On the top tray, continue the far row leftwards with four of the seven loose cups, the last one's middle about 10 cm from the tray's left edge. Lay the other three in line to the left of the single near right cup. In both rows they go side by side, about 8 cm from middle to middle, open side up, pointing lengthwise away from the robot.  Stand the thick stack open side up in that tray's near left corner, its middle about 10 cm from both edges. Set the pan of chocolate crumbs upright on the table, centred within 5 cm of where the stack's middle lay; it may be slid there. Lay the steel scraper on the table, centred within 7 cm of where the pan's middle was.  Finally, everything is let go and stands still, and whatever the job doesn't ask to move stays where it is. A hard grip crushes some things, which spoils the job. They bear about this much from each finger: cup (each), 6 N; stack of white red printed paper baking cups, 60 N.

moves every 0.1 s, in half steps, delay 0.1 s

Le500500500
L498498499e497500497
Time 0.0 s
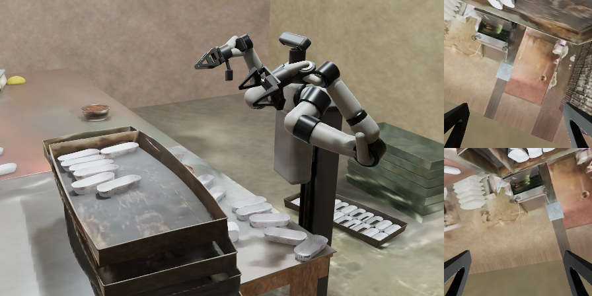C520 R473597741413538467523471407089e547640806 L516597623413539471543535417090e614640622

L494498498502502501500e494498493
L491498497504504499500e489498490
L487496495504506499500e486496486
L484496496504506499500e483494483
L481496495504506499500e481494482
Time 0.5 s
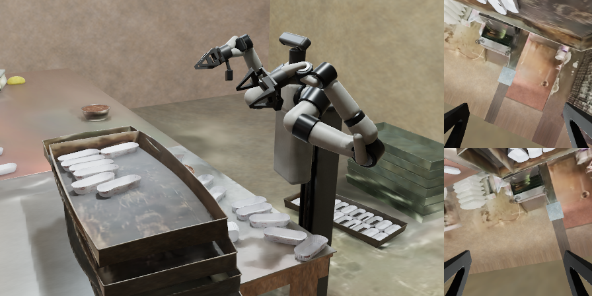C520 R473597741413538467523471407089e547640806 L514598623412542476541538417090e612640620

L479498494505508498500e478492479
L476498496504508495500e474488478
L474496497504508495500e473486475
L471498498504510495500e470486476
L469500497507512494500e468484476
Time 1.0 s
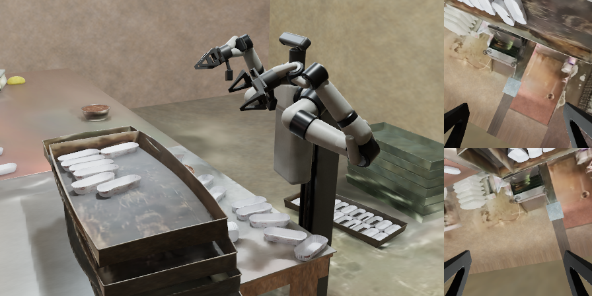C520 R473597741413538467523471407089e547640806 L507600622413547486536541416090e606637615

L466500500505512493500e467482475
L465500502505512493500e467478475
L466502507503512491500e467474475
L465504508504512489500e465472474
L465506513502514488500e464468476
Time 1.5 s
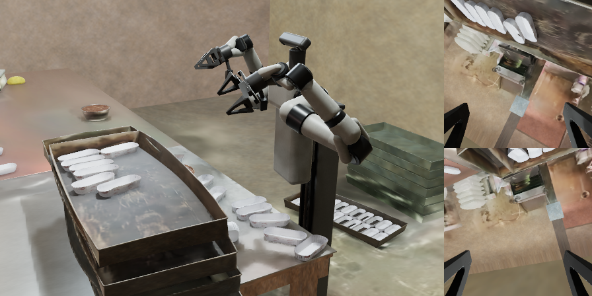C520 R473597741413538467523471407089e547640806 L498603624417556500530544415090e598633609

L465506513500514487500e466466477
L467508514501512485500e465462479
L470510517499512485500e466460481
L472512518497512484500e468458484
L476516519498512482500e469456485
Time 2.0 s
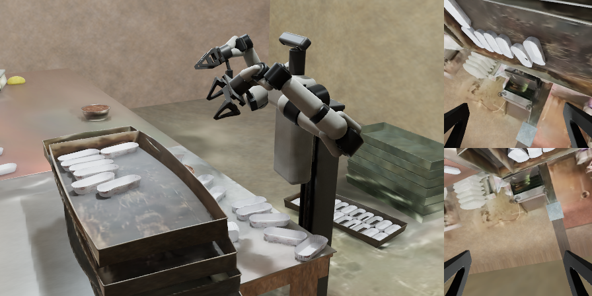C520 R473597741413538467523471407089e547640806 L489609629428568513526543413090e590624603

L481518517498512482500e473454488
L485520518496512482500e476454491
L489522517495510479500e477452492
L496522516493508478500e481450495
L502524513492508480500e486450497
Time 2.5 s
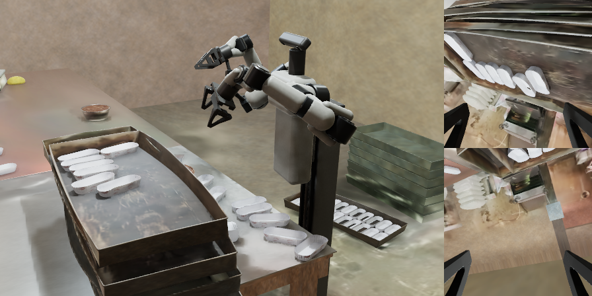C520 R473597741413538467523471407089e547640806 L485618635445581520524538411090e584614601

L507528511492508480500e489450500
L512530509493506478500e490450503
L516528508493506478500e494452504
L522528504490506479500e497452508
L528528500490504479500e501454509
